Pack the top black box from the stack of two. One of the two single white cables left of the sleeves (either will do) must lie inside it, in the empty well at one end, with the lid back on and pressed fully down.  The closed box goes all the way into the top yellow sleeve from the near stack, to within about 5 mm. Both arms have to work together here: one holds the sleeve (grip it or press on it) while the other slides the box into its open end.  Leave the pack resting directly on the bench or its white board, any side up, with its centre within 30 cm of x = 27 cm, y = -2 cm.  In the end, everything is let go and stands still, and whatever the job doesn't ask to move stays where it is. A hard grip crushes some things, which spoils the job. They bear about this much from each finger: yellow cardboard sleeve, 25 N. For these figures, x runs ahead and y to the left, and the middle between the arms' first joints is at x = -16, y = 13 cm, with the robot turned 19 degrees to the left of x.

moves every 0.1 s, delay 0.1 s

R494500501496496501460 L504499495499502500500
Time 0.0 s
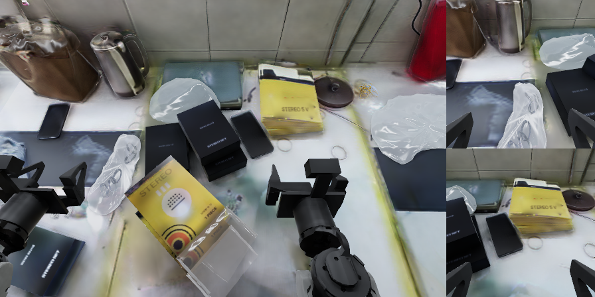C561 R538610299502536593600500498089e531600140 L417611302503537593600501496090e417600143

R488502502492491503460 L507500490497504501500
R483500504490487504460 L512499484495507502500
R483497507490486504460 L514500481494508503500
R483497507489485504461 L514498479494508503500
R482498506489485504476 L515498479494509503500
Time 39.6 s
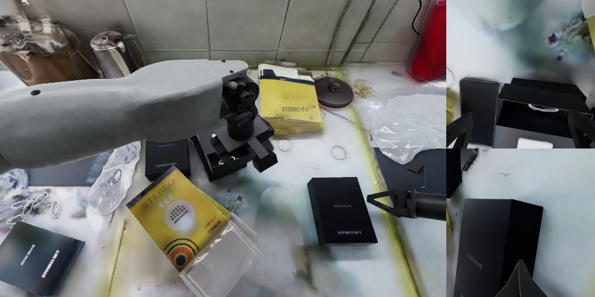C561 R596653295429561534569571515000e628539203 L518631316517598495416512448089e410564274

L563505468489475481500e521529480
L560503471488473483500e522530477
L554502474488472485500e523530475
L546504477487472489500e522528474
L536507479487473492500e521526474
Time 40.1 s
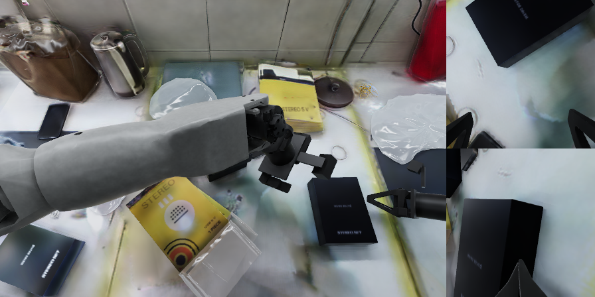C561 R596653295429561534569571515000e628539203 L548632302550586495460517410089e420578263

L528507481488476495500e519523475
L520508482489480498500e517520477
L514507485490483500500e515516480
L510505488492488500500e512512485
L507503492495493500500e508507491
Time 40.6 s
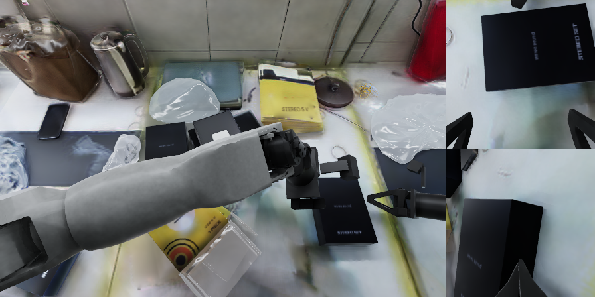C561 R596653295429561534569571515000e628539203 L556636295554584498492503400089e427586254

L503501497498497500500e504503496
hold
L501498502
L501498502
L501499502
L501499502
hold
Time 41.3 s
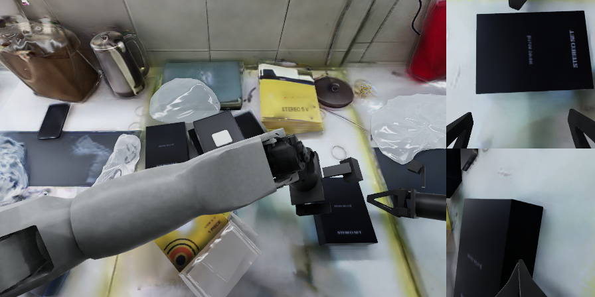C561 R596653295429561534569571515000e628539204 L557637293554584497497499400089e428588251

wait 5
R498504499 L501513500
R496507498500498500500 L502526500
R494505498 L502536499500499503500
R491502499 L501541495499499505500
R493500500 L503529493499500503500
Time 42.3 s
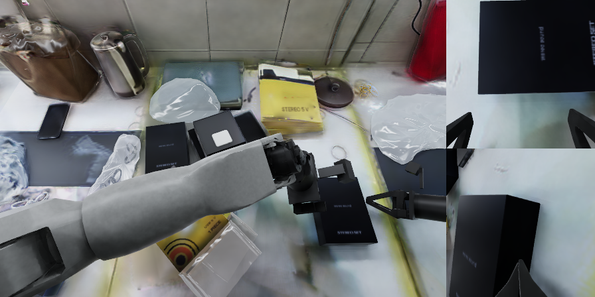C561 R596655294429562533569571515000e628540204 L558646296552585499499500400089e431589250

R493499500 L506520496500500502500
R493499501 L506520498
R491498501 L510514500
R490497500 L512506498
R490497500 L515500498
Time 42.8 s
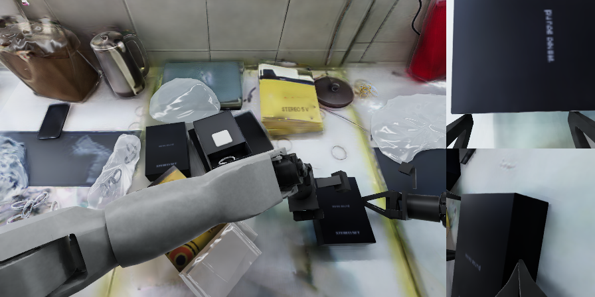C561 R592655294429563532569570516000e628540204 L560656295550587499500499400089e436590248

R487496500 L517497498e513493506
R487494500500499503500 L514494497500501497500e505495506
R484492500500499504500 L510491496500501494500
R484476500501499504500 L508475497501501492500
R484461499500498504500 L508459497500501490500
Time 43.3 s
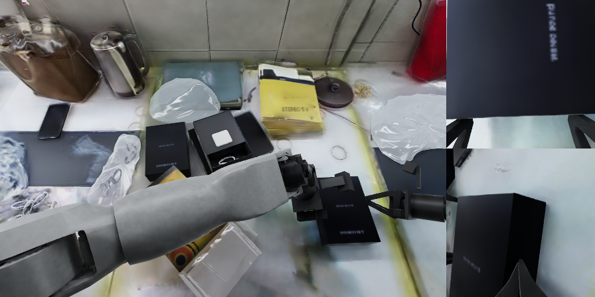C561 R594653294432565534572567515000e630535201 L561656295550586500500499400089e437589249

R486446499500498505500 L510444497500501489500
R487440501500499504500 L511434500501501488500
R477440506500498504500 L501435504502500488500
R468444509500496503500 L492440505501500488500e471496509
R458459514500495503500 L482458507500499490500e468497506
